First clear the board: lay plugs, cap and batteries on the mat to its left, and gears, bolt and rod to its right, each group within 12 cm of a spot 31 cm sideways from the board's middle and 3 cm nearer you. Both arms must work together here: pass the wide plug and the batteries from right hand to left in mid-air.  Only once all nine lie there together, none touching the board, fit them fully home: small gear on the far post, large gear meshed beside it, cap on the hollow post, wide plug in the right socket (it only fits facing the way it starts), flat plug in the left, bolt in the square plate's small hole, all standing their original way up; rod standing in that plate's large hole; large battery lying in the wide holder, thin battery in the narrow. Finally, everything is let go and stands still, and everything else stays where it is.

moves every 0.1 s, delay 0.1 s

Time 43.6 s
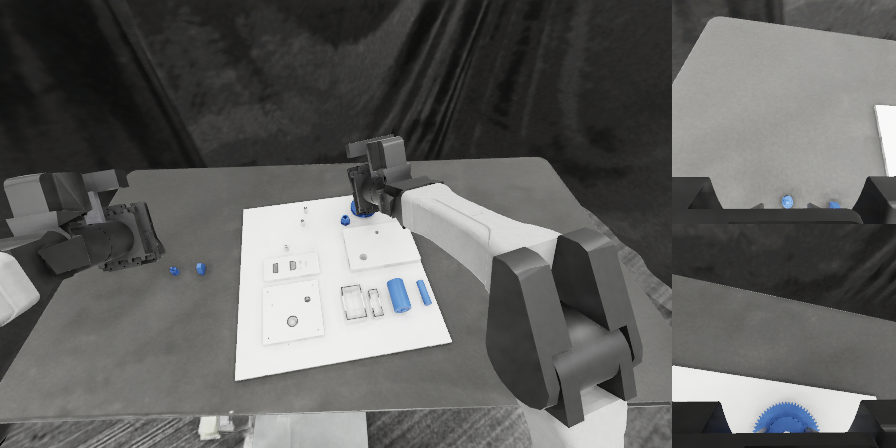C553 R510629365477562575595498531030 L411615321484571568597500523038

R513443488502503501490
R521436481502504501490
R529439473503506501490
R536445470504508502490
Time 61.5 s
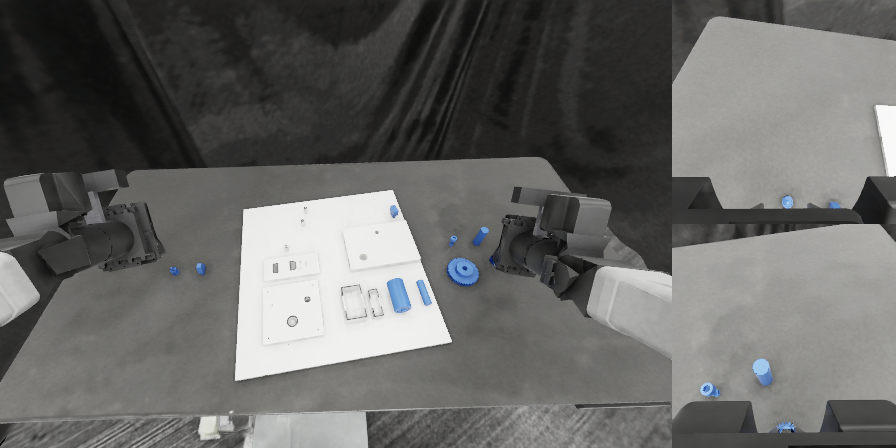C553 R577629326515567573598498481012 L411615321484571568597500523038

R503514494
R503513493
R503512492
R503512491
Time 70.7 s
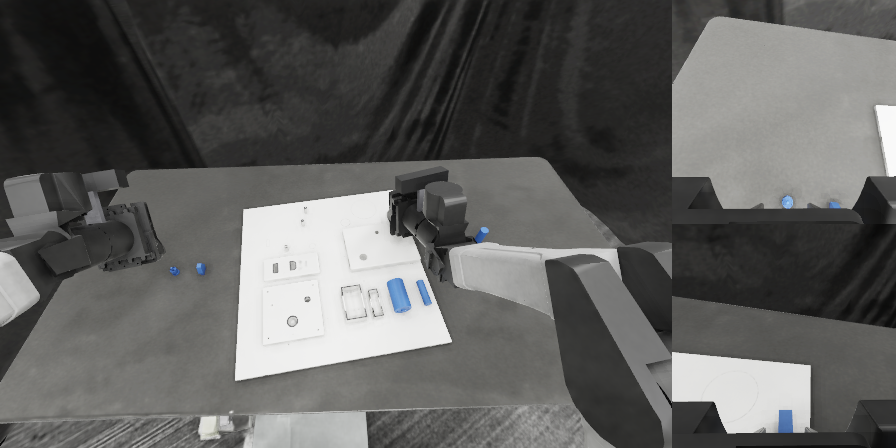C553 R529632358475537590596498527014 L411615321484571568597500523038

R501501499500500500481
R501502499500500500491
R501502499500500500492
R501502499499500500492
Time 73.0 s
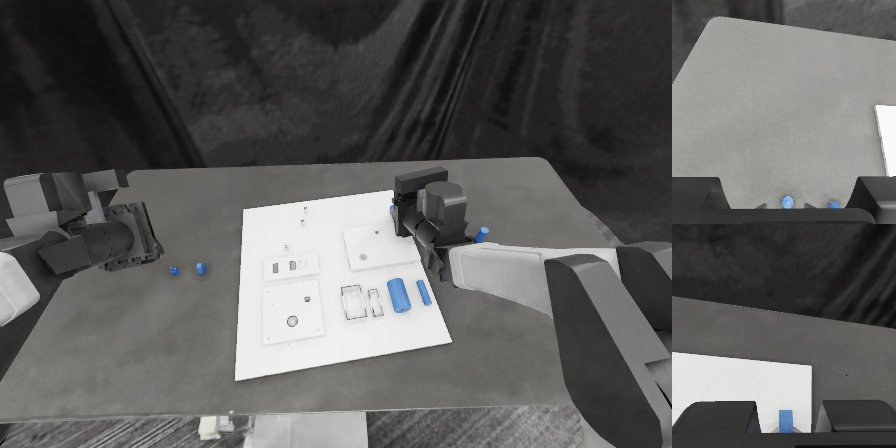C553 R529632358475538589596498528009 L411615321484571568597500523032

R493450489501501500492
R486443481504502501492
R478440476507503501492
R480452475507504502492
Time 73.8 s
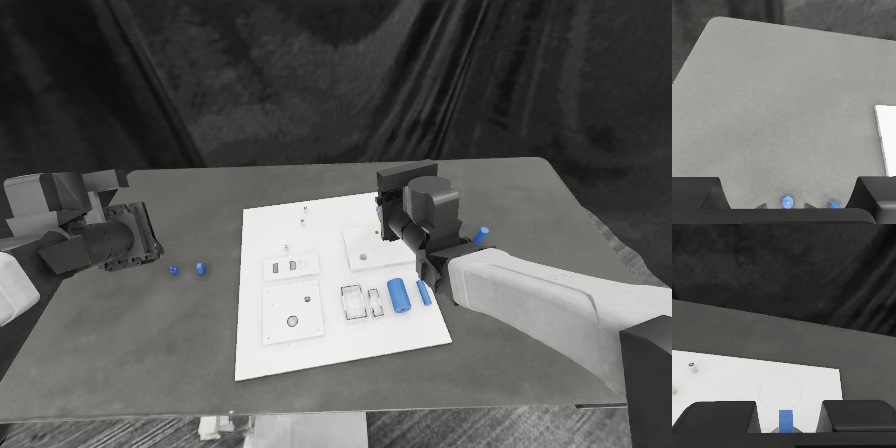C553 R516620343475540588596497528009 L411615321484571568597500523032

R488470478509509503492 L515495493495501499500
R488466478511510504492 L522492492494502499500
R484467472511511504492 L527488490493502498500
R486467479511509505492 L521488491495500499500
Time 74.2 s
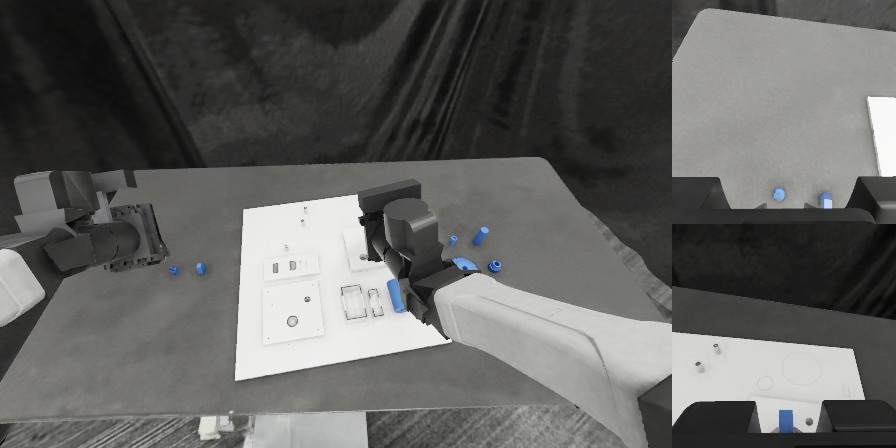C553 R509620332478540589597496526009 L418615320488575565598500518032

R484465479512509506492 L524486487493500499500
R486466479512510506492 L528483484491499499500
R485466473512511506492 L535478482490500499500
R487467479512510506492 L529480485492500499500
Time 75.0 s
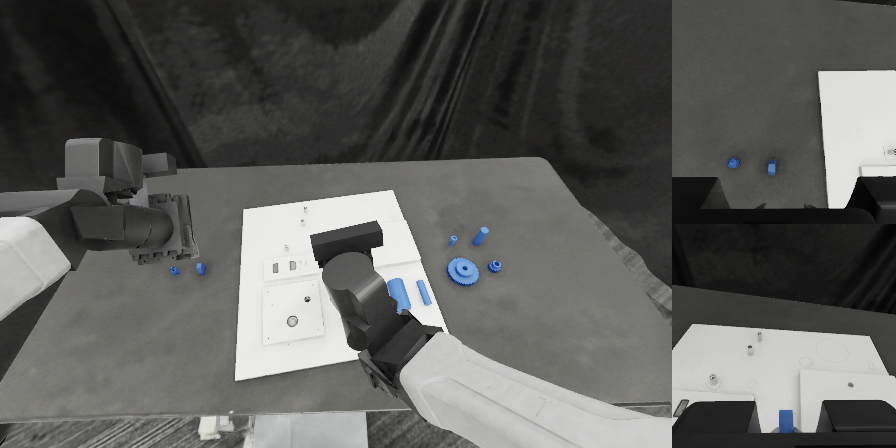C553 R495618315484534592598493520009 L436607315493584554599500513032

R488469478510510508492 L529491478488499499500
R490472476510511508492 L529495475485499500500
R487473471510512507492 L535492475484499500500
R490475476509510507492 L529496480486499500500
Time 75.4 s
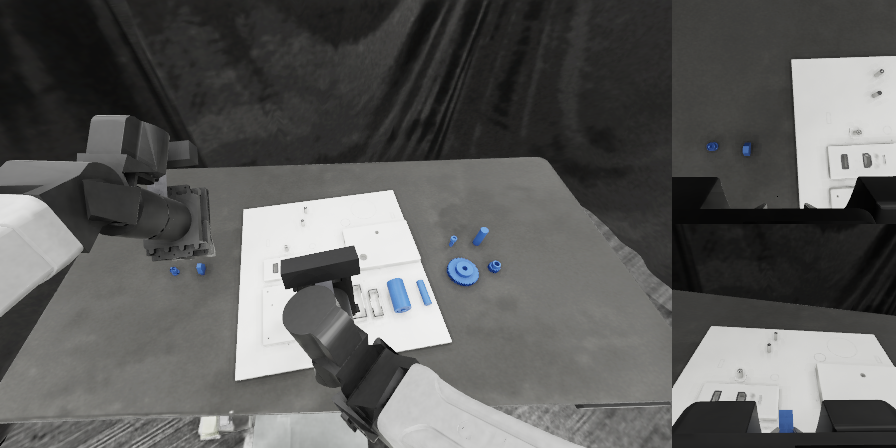C553 R486615305486529595598493517009 L448601311497588547600499510032

R493477479508510507492 L528499477485499500500
R497480482507511507492 L528500474483499500500
R495482480507511507492 L533497474483499500500
R496483484506509506492 L527497477486500501500
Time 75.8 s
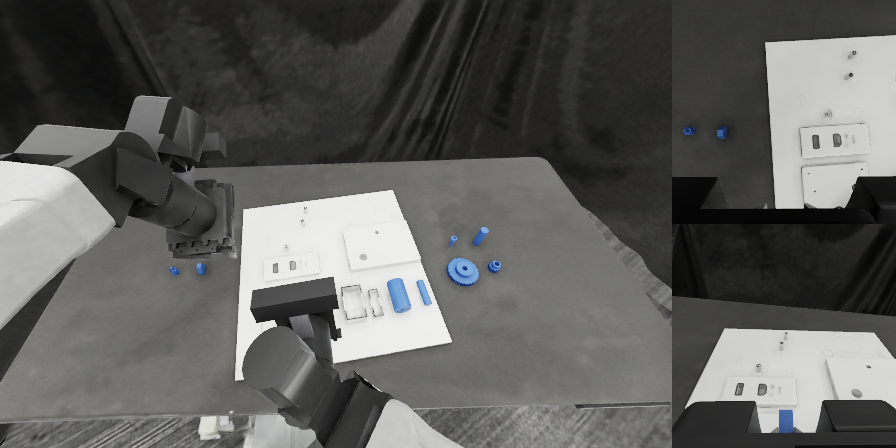C553 R482613299489525596599495512009 L457599308499592539600498508032

R496487487505507505492 L528498475487500501500
R499490492504508504492 L528500474486499501500
R498493492504508504492 L534499474486499501500
R498493493503506503492 L527501478488499501500
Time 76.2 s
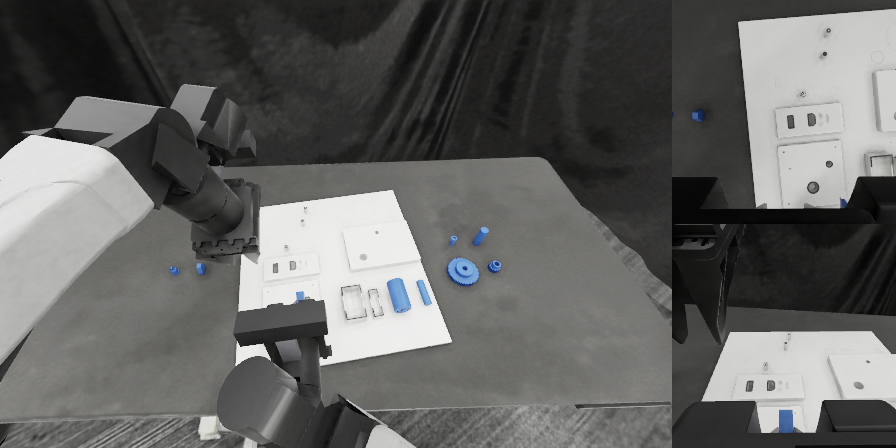C553 R480612295492523597599496510009 L468596304500595531600498506032

R499493496503505503492 L524502477489499501500
R503491501503505503492 L519503478490498501500
R503491502503505503492 L521503481491498501500
R502491502503504503492 L521503483492498501500
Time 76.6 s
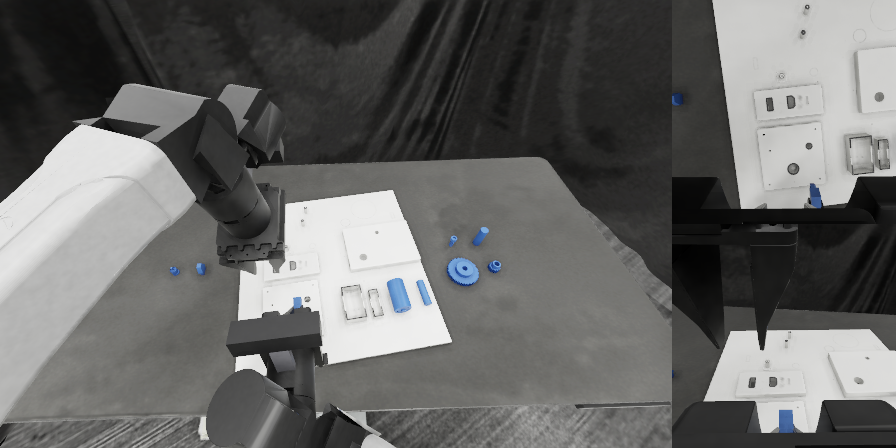C553 R480613294492523597600496509009 L475596299500597525600498505032

R502491502502504503492 L517504486494498501500
R501492501502503503492 L512505487495498501500
R500493501502502503492 L509505489495498501500
R500496500 L509505489496498501500
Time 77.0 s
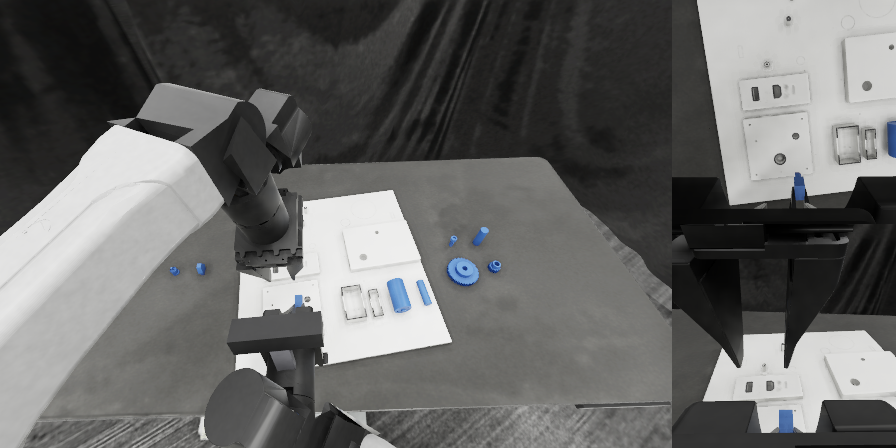C553 R480612294495521598600497505009 L480596297501597523600498505032

R499496500 L509505489496499501500
R498497499 L510506490496499501500
R498497500 L509506490496499501500
R498497500 L508506490496499501500
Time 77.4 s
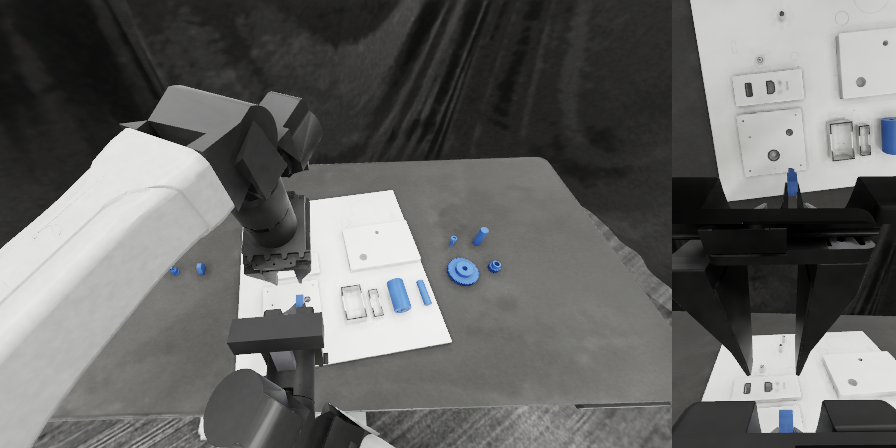C553 R480611294496521598600497505009 L483596295501597522600497505032

R499497500 L505507491496499502500
R499497500 L503506493496499502500
R499497500 L501507493496499502500
R499498500 L500506494496499502500
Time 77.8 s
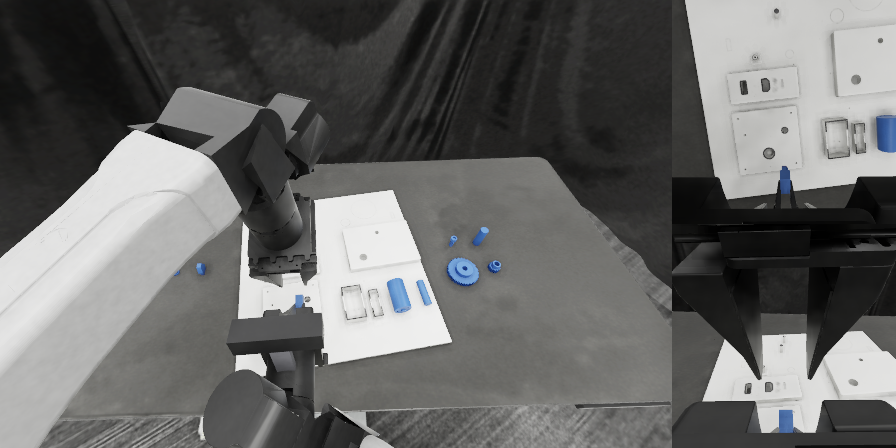C553 R480611294496520598600498505009 L484596295502597522600497505032

R499498500 L500506494496499502500
L500507494496499502500
L500506495496499502500
L500504496497499501500
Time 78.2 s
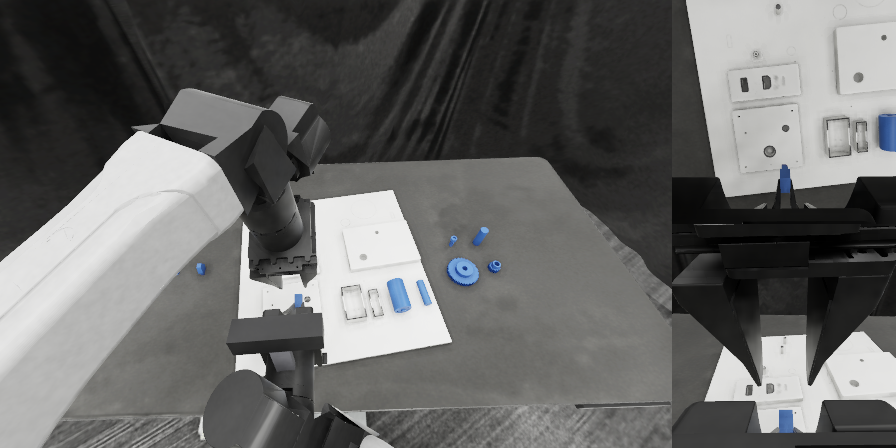C553 R480611294495520598600498505009 L484597294501598520600498506032

L500502497
hold
hold
hold
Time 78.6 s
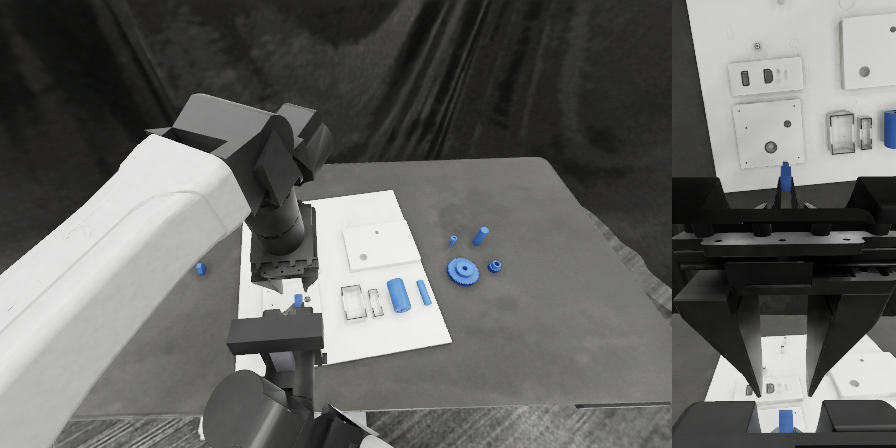C553 R480611294495520598600498505009 L484598293500598518600499507032

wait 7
L500501502
L500504503
L500510505
L500516507
L500521508
L501520510
L501517511503500499500
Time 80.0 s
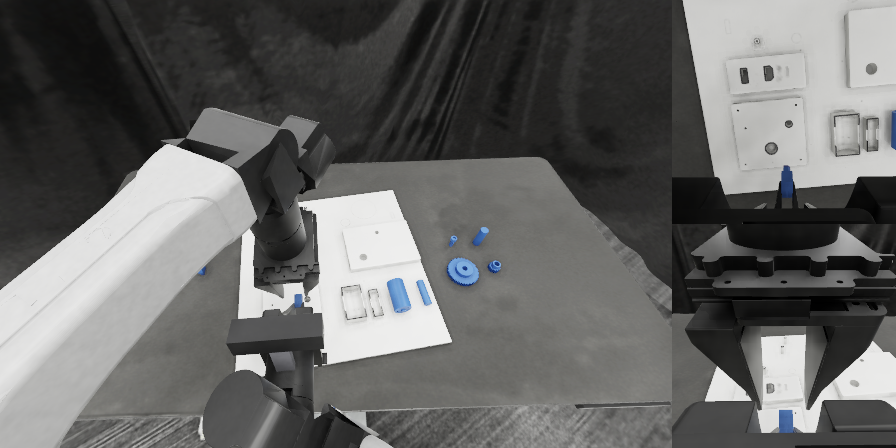C553 R480611294495520598600498505009 L484603293499599516600500507032

L501513512504500498500
L500510510504500499500
L499508510503500499500
L499508509503500499500
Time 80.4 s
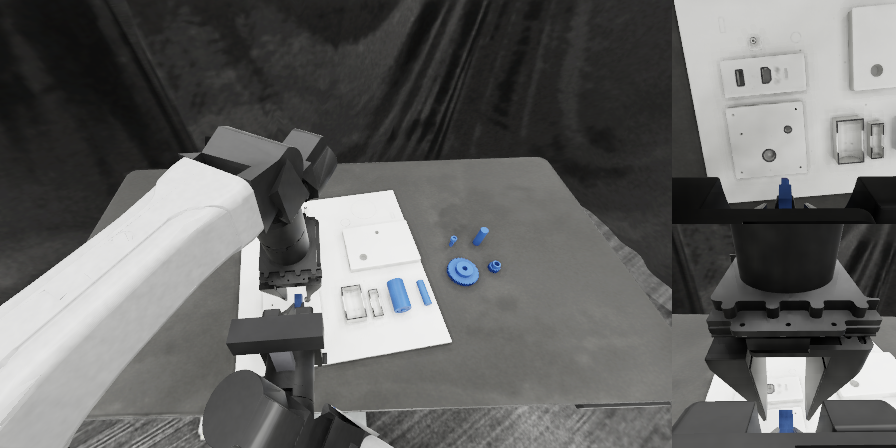C553 R480611294495520598600498505009 L484606294499599517600500507032

L498509509503500499500
L498511507
L498508507
L498505507
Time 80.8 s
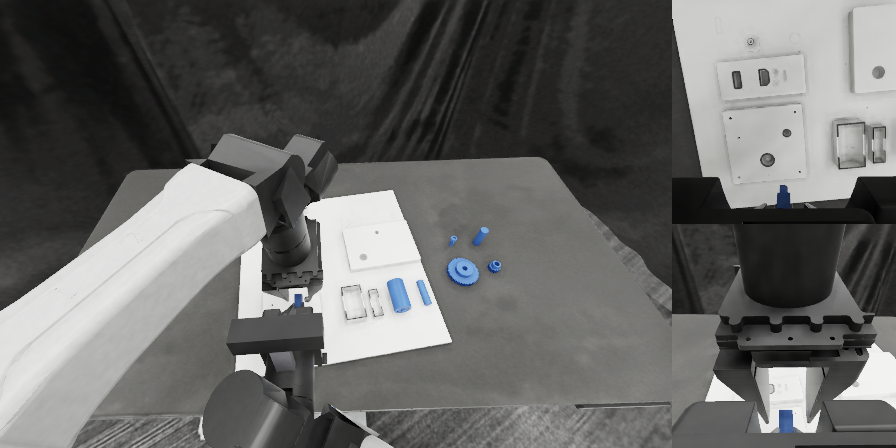C553 R480611294495520598600498505009 L484608295499599517600500507032

L498502507503500499500
L497502506
L497502505
L497502505
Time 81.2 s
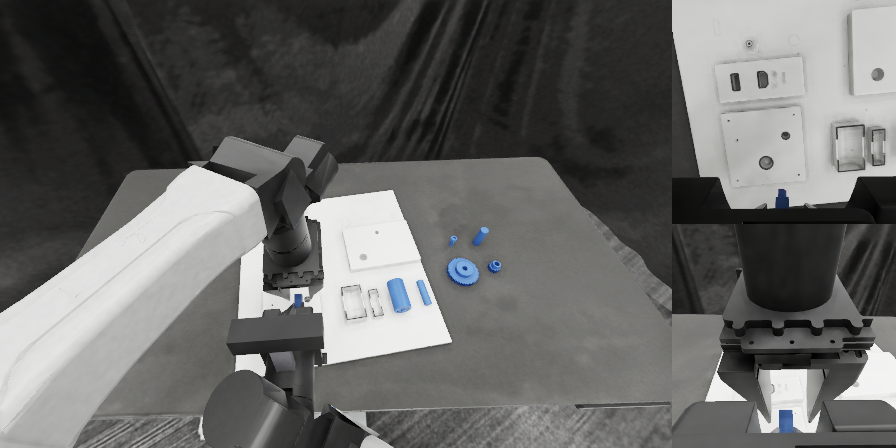C553 R480611294495520598600498505009 L485609295499598518600499507032

L498500504
L499498503
L498497502
L498497501
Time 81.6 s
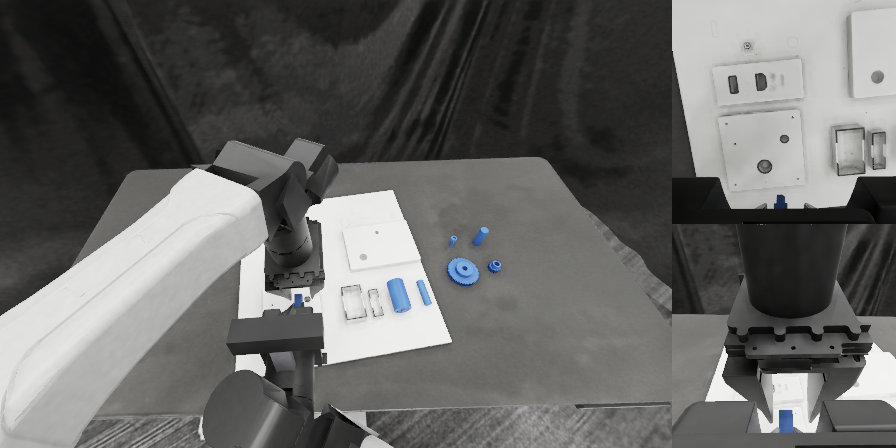C553 R480611294495520598600498505009 L485610296500598518600499506032

L498497500
L499496500
L499496499
L499497499
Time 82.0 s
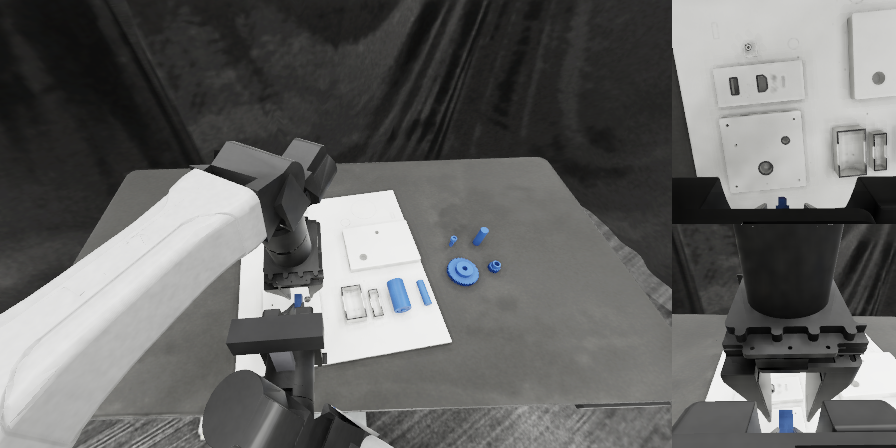C553 R480611294495520598600499505009 L485610296500598519600499506032

L500498499
hold
hold
L500501500499500500467
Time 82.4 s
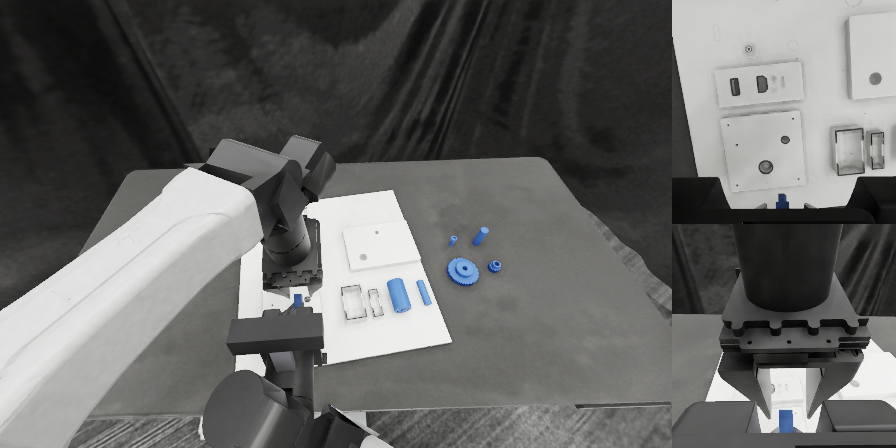C553 R480611294495520598600499505009 L485609296500598520600498506026

L500501500499500500467
L500501500499500500481
L502501500500500499491
L502501500499500499491
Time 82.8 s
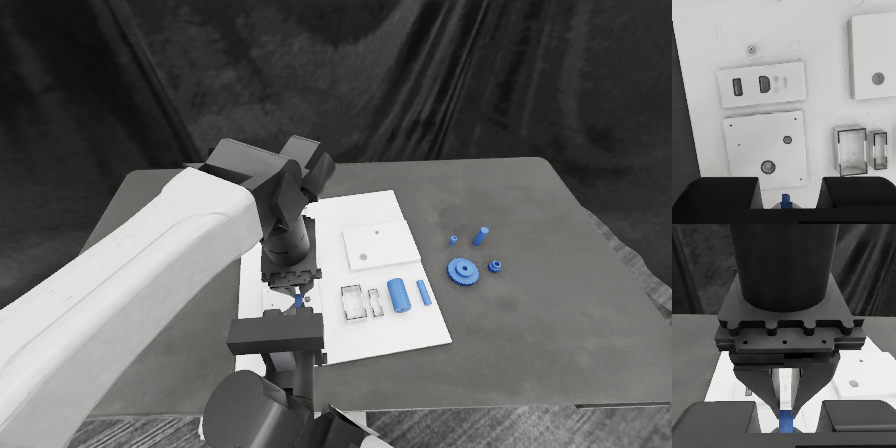C553 R480611294496520598600498505009 L484609296499598520600499506009

L502501500499500499491
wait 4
R501499497500500500540
R502499493500500500540
R509498488499500500535
R517499483498500499514
R533505485496500498500
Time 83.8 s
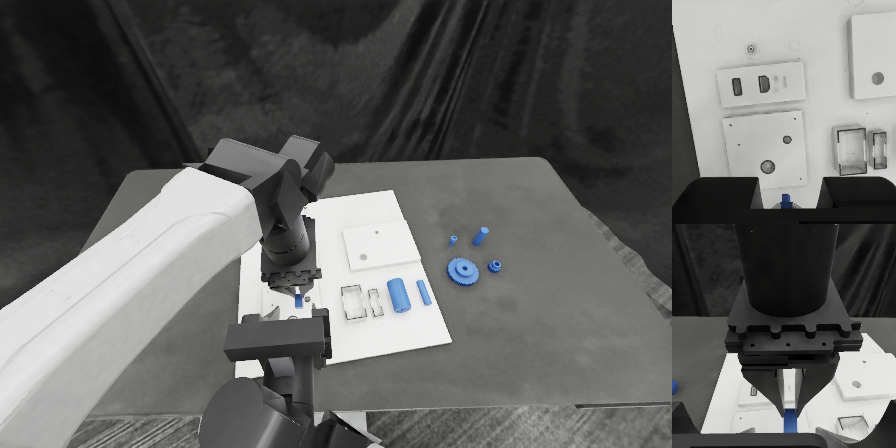C553 R480608291493519598600501507050 L484609296500598519600499506009

R543510487494500496500
R537514492494500495500
R537517500492499495500 L497503500
R541520507491499495500 L494504500
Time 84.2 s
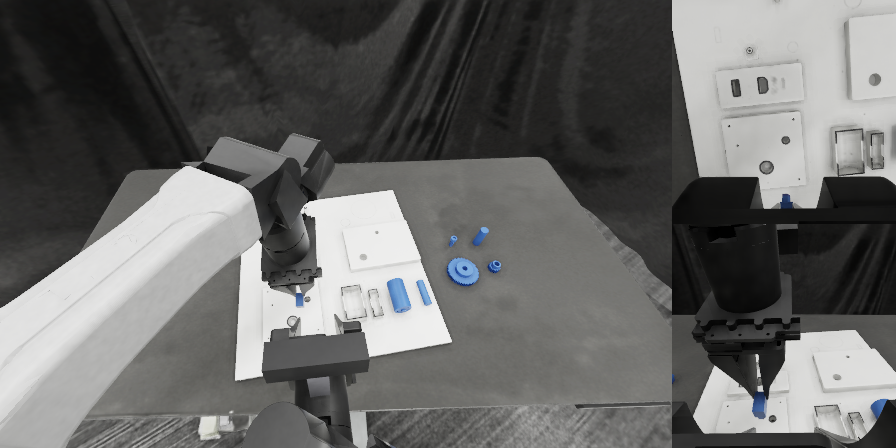C553 R489607288490522597600502509050 L484608296500598520600498506009

R549523509490499494500 L491505501
R537520505492499494500 L492505501
R533521505491497494500 L486507501498501501491
R535524506490495493500 L481509501497502501491
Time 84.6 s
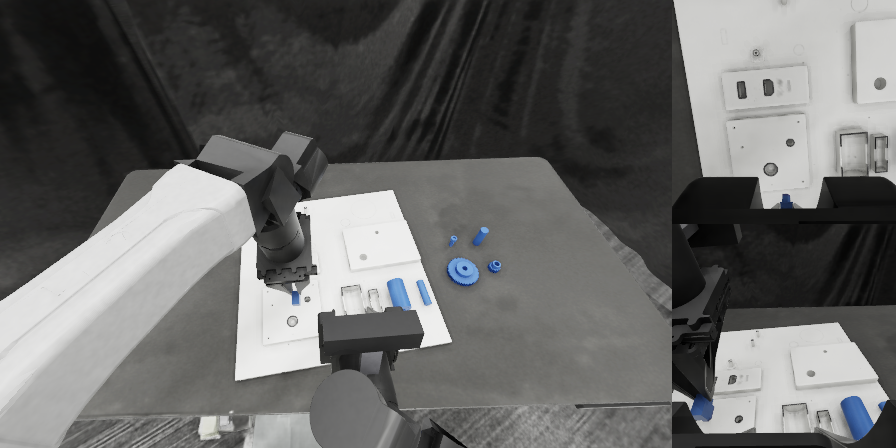C553 R501609291491527596600503509050 L482608297500598520600498507009

R545528509489495492500 L475512502496502501491
R537524506491497493500 L479512500497502501491
R530525503491495493500 L474514501496502501491
R527528502491494493500 L469515503496503501491
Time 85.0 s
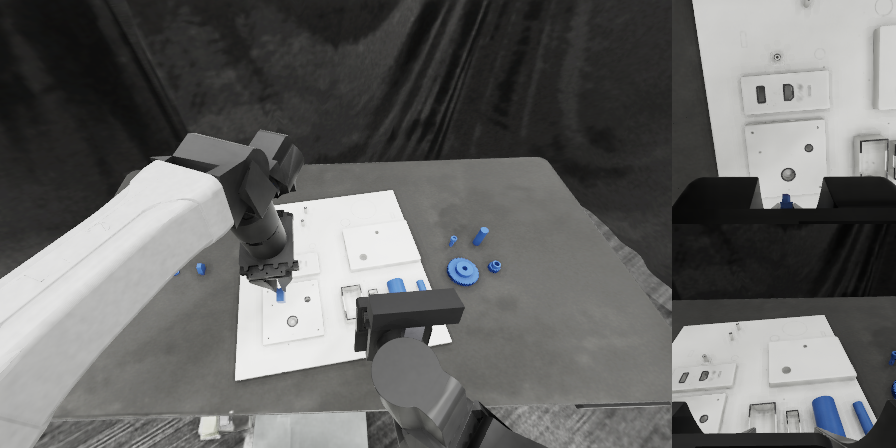C553 R513613295489534594599502510050 L473610299500599516600499508009

R532530503490494494500 L463515506496503501491
R531528504492496494500 L458518507496503501491
R522525502493495496500 L457521507495504501491
R516522501495495496500 L458523506494505501491
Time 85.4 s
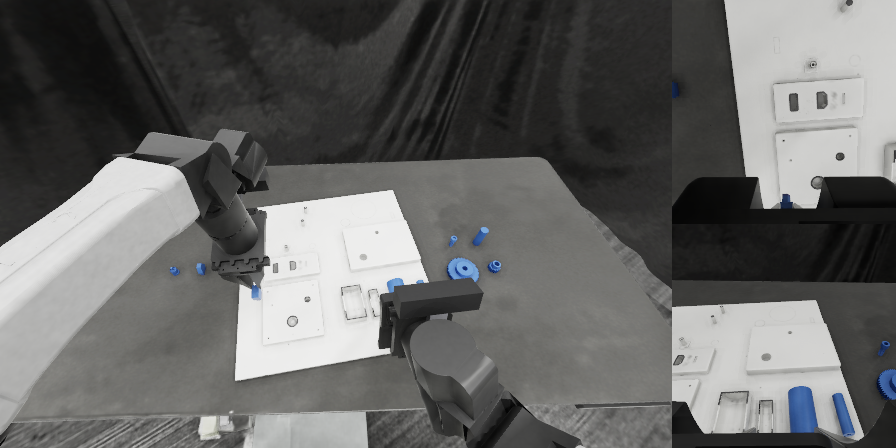C553 R522619297489540591599500512050 L462611302500599514600499509009

R511517501497496497500 L473520503495505501491
R507511502498498498500 L473519503495505500491
R503508501 L470518504495505500491
R504508502 L465519506495505500491
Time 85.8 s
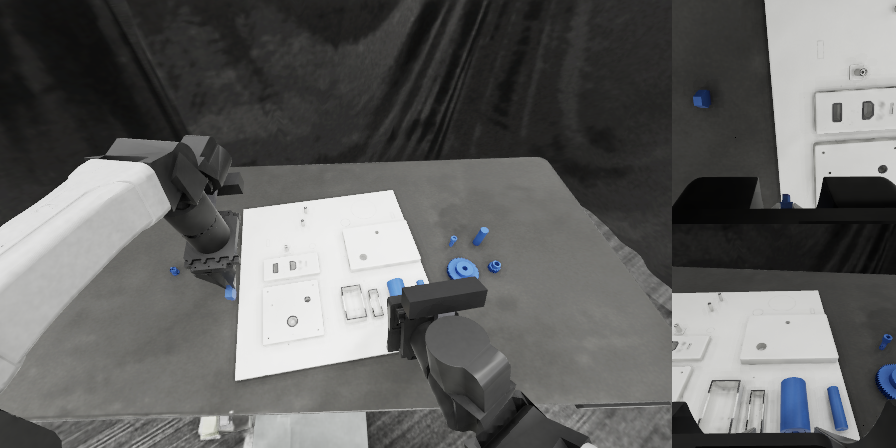C553 R523622296486542590599500515050 L450617303500600508600499507009

R505508502 L461522508495504500491
R506508502 L463520508496504500491
R506508501 L471518507497504500491
R504508500 L484512504499505500491
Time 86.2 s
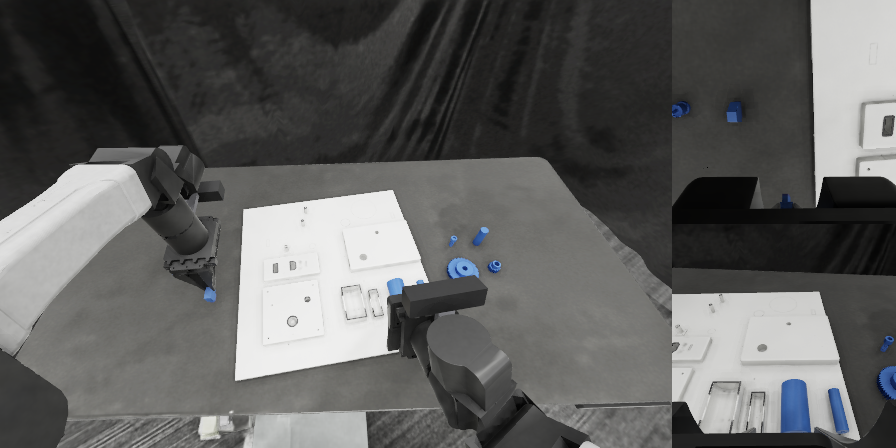C553 R524622297486542590599500515050 L438622305500600504600499508009

R503506499 L490512504499504500491
R501503499 L493513504500504500491
L493516505500503500491
L493517505
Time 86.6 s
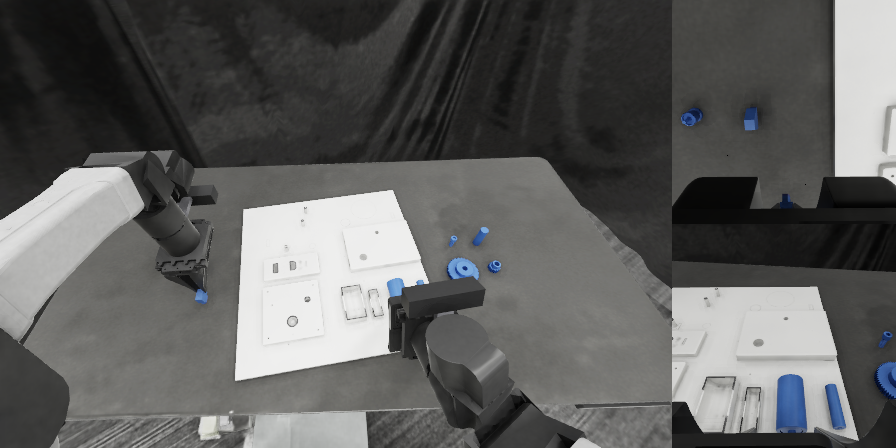C553 R525623297487543589599498515050 L436625306501600503600499505009

L494514504
L495515502
L497516500
L498519499
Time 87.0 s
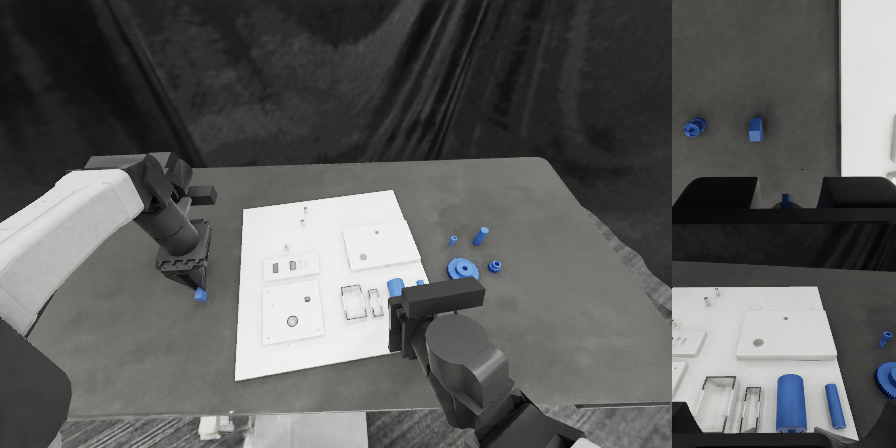C553 R525623297487543589599498515050 L434626307501600505600499505009

L499519497
L499519497
L499517497
L499515497
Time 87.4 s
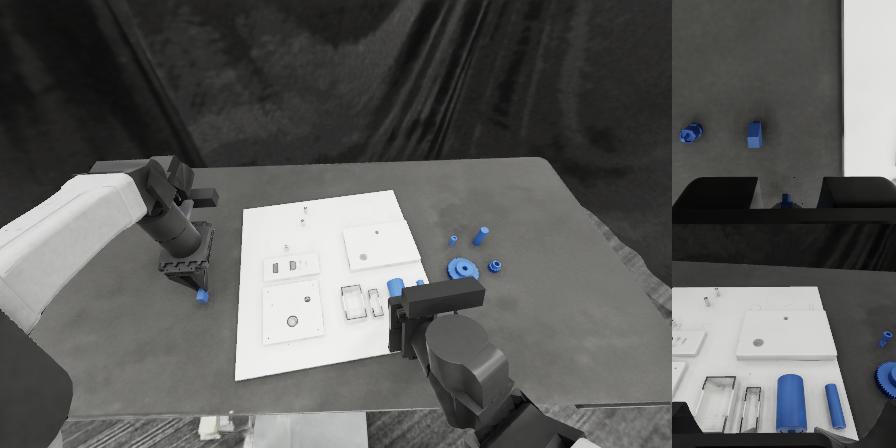C553 R525623297487543589599498515050 L434628307501600505600499505009

L499514496
L499513496
L499512496
L499512496
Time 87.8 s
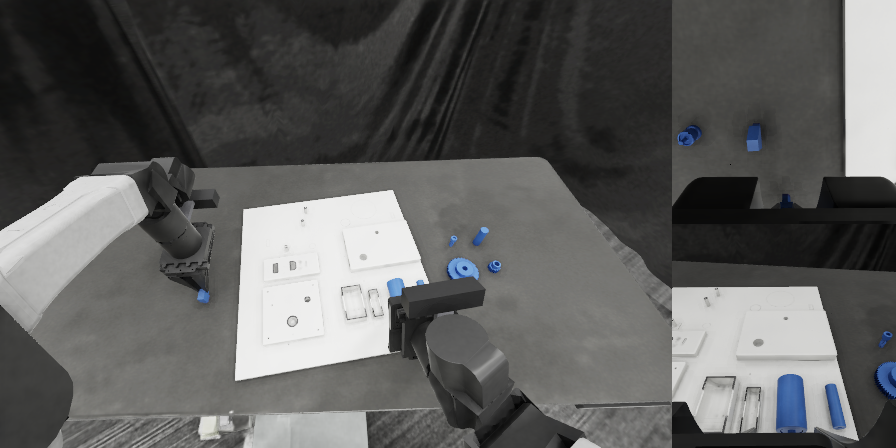C553 R525623297487543589599498515050 L434629307501600505600499505009

L499512496
L499510496
L499506498
L499502500
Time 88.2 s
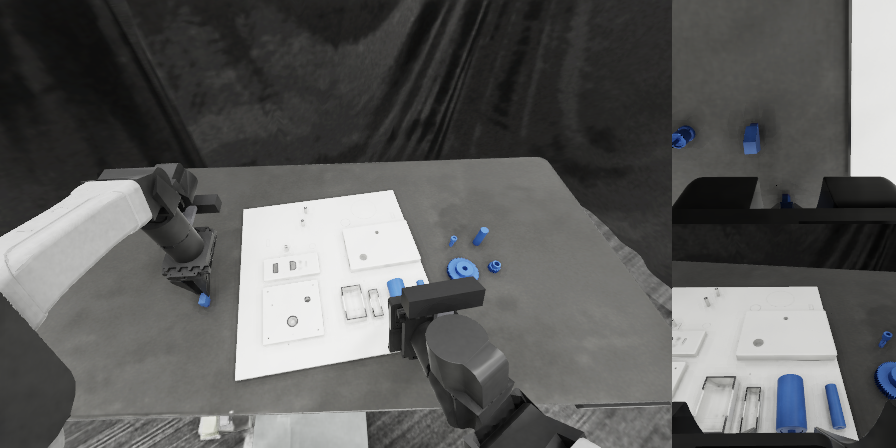C553 R525623297487543589599498515050 L434632306501600502600499504009

hold
hold
R500501502 L500496500500500500527
R500502505 L500492500500500500527
R501504510 L500482500500500501524
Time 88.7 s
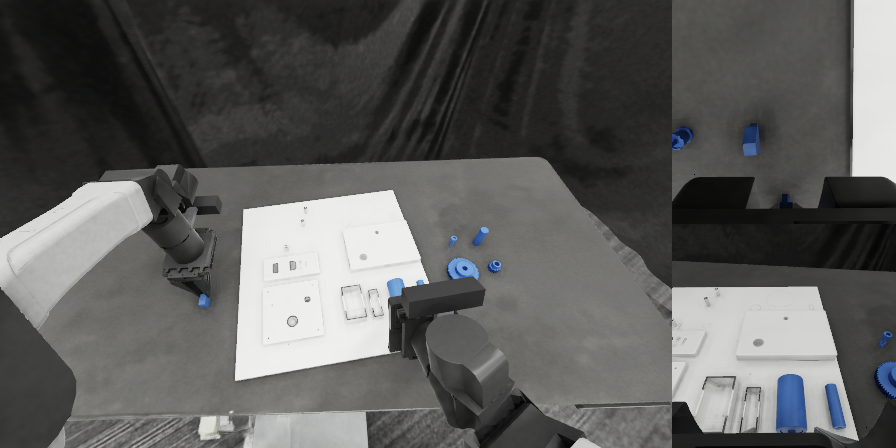C553 R525624297487544589599498515050 L434632306501600502600499504033

R502505515 L500472501
R501504518 L500463500
R499500519 L500462499
R496496520504499501500 L500467494
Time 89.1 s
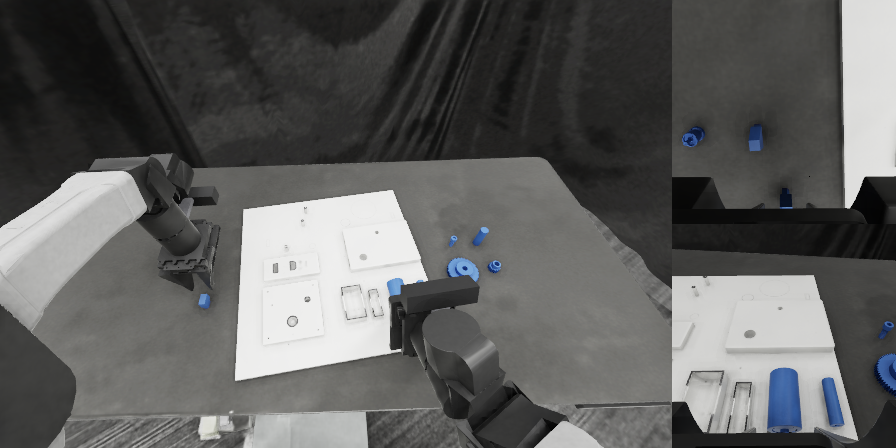C553 R526630298489547587599497514050 L434625309501600505600499504036

R495491519505499501500 L500474491497500500500
R495490518505499502500 L500478490496500500500
R495490517505499502500 L500480490496500500500
R496491516505500502500 L500480492
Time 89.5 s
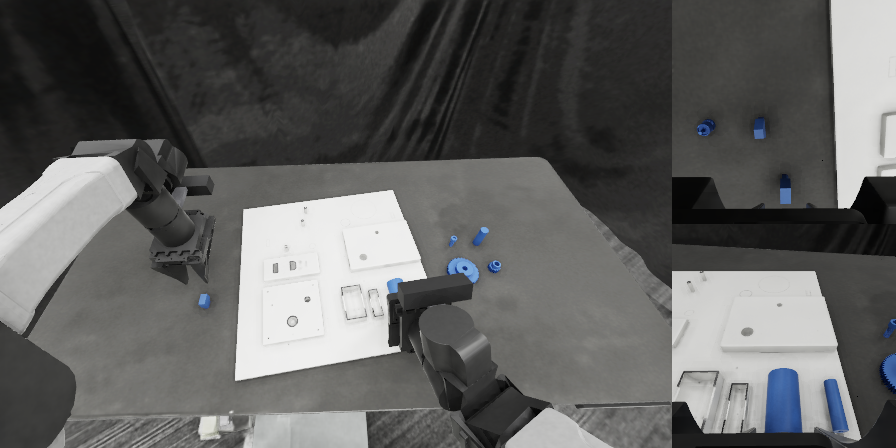C553 R526631300489547588599497514050 L434620308501600505600499504036

R496492515504500501500 L500482493
R496492515504500501500 L500484493
R497493514504500501500 L500487493
R497495514504500501500 L500490494
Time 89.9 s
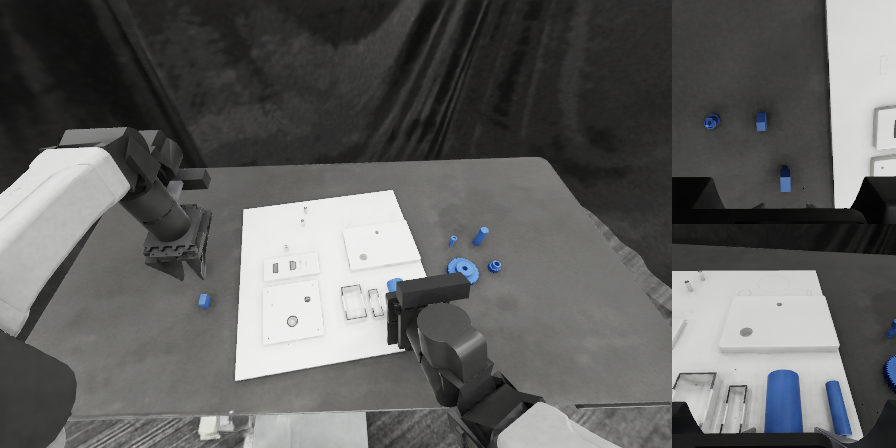C553 R526633301489547588599497514050 L434616308501600505600499504036

R497494513504500501500 L500493494
R498492512504499501500 L501493495
R498490511504499501500 L500493496
R498490511504500501500 L500493496
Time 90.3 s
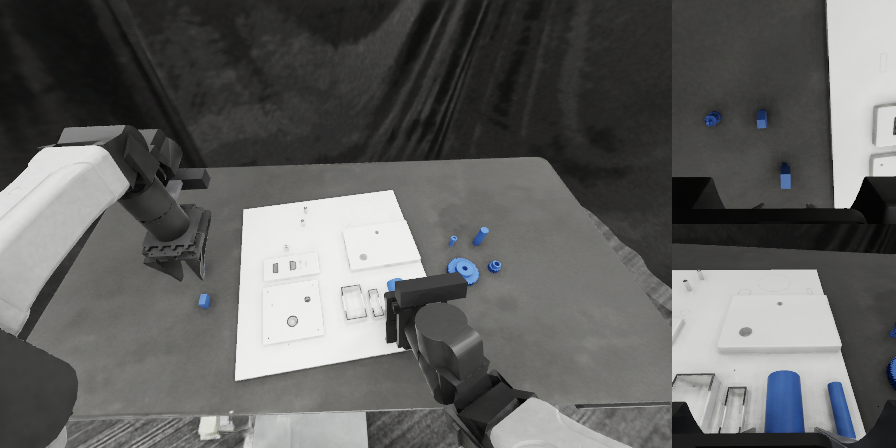C553 R526633302489546588599498514050 L434616307501600503600499504036

R498491509503500501500 L500494496
R498492509503500501500 L500496497
R498493508 L500498498
R498494507
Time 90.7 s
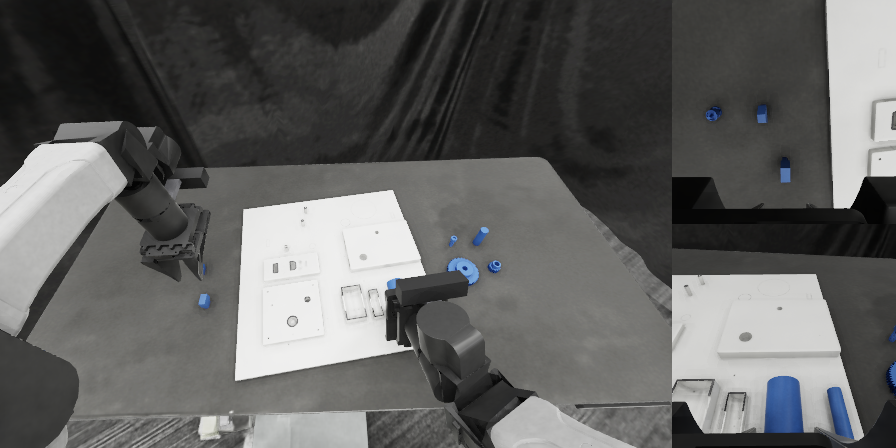C553 R525632304489544589599498514050 L434614306501600502600499504036

R499496504
hold
hold
hold
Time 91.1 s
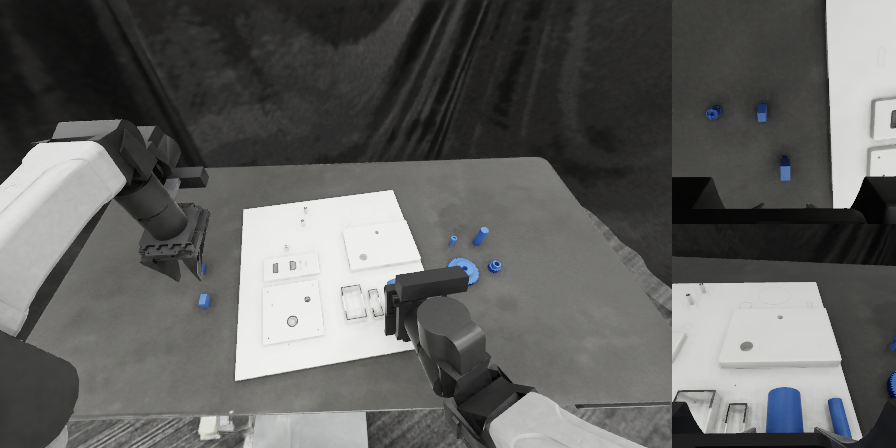C553 R525631305488543589599498514050 L434614306501600502600499504036

hold
R500501499500500500460
R500501499500500500460
R500501499500500500464
R500501499500500499472
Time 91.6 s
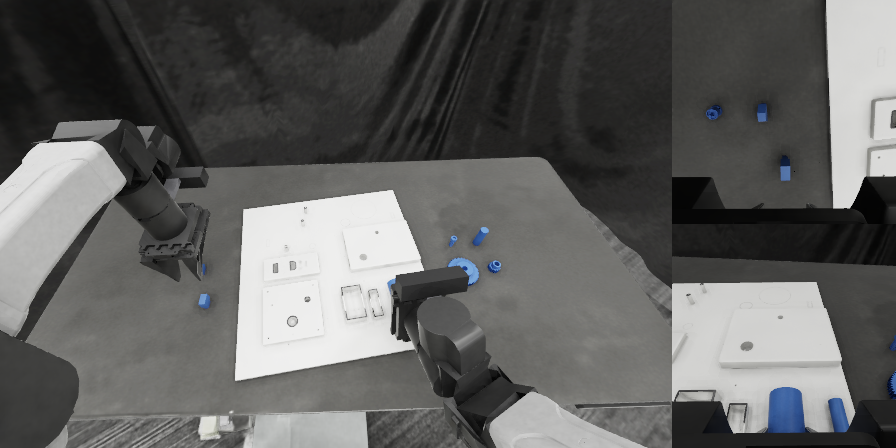C553 R525631305488543589599498514029 L434614306501600502600499504036

R500501499500500500472
R500501499500500500472
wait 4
R500499499 L500500500501500500513
R501496499 L500500500501500500513
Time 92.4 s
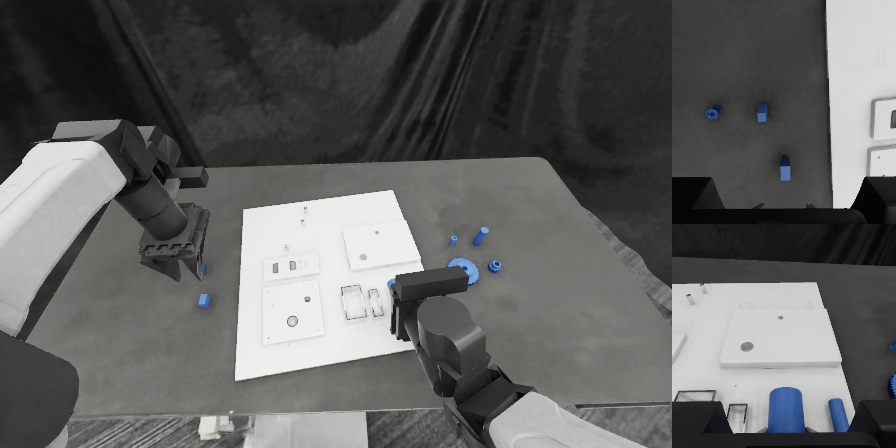C553 R525631305488543590599498514029 L434614306501600502600499504042

R500488499 L500500500500500500506
R499479499
R492468497 L505498499501500500500
R484459496501501500490 L509496498
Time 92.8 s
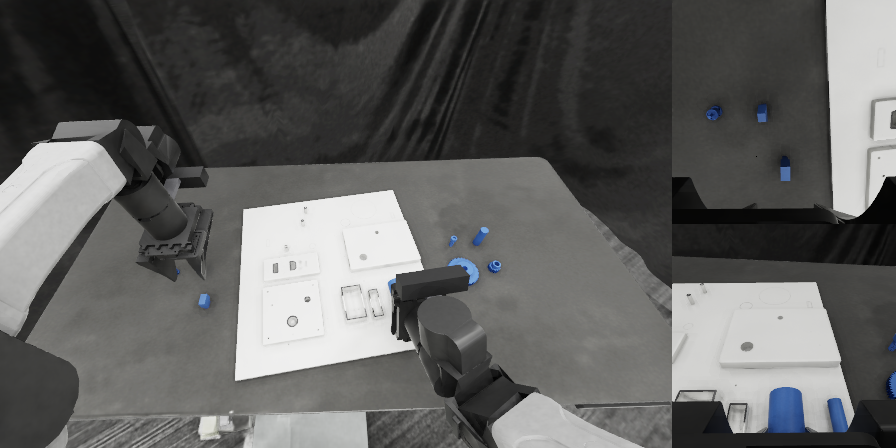C553 R524626306487542590599499515029 L434614307501600502600499504049

R475462492502502500490 L518492496502500500500
R470471486501504500490 L526486494504499500500
R478484485499506499490 L528484494504499500500
R480490485499508499490 L534475494507499500500
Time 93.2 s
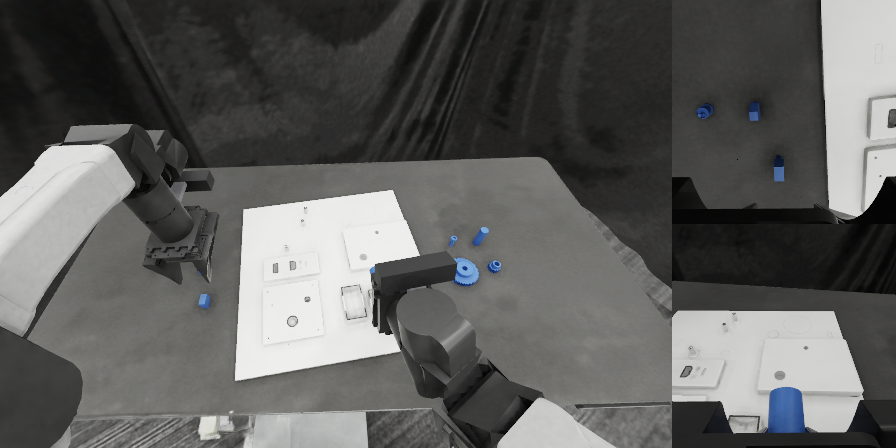C553 R512617303483538591598499518029 L439616305501600500600499503049

R478490487501509500490 L537467494510498500500
R472490488502509500490 L539465492510497500500
R468492488503509500490 L542464491510497501500
R470495489503510499490 L542467491509496500500
